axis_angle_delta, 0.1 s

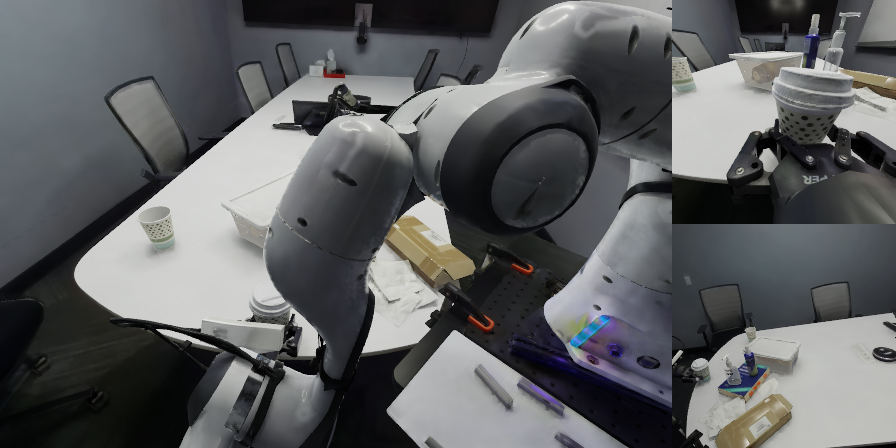R 479 318 46, 60 -75 -27, -78 -63 0, 77. Camera 90 546 607, 56 -59 -57, -71 -71 4

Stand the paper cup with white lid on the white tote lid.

position: 0.3 0.2 0.6; rotation: 0.31 -0.03 0.95 1.1; gripper: 7.7
